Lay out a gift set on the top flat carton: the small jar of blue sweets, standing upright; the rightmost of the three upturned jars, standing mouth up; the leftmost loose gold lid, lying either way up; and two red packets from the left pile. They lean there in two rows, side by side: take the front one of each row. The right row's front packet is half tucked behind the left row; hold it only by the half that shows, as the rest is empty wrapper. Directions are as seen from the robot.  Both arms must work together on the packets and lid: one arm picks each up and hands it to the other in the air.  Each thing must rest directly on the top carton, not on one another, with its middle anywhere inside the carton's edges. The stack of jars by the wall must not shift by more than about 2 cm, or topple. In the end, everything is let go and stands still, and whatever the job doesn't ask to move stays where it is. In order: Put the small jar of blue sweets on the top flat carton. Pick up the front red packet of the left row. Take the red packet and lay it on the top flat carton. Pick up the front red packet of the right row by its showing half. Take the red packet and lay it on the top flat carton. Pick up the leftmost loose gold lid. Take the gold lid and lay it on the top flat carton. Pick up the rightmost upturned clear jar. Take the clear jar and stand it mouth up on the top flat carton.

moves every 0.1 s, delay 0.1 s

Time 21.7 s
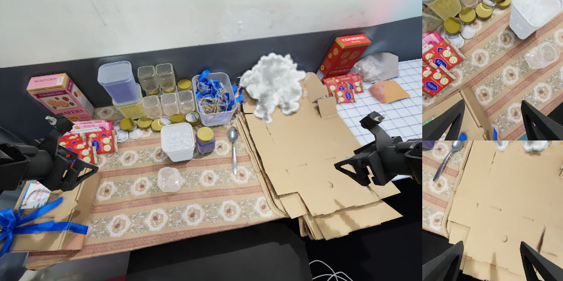C560 R587610301477588541586499551070e625580208 L425608298523588541587501451069e390577204

B521502500
B521502500
B521502500
B521502500
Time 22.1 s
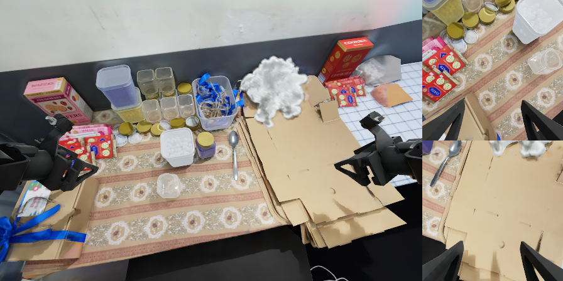C559 R588608298477588541586499551070e626578205 L426606295523588541587501451069e392575201

B521501500
B521501500
B521501500
B521502500
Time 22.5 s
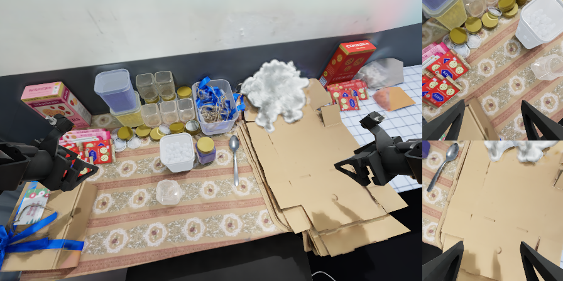C560 R587609300476588541586499551070e625579208 L425607297523588541587501451069e390576203

B521502500
B521502500
B521502500
B520502500
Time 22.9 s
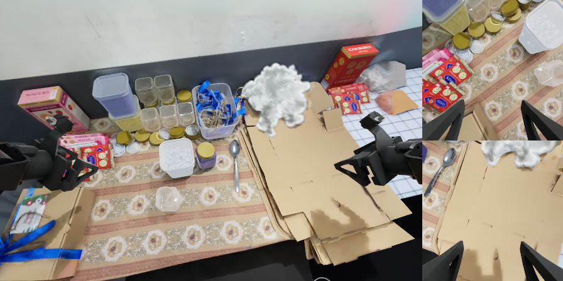C559 R585608301477588541587499550070e622578208 L423606300523588541587501450069e387575206

B520502500
B520502500
B521502500
B521501500
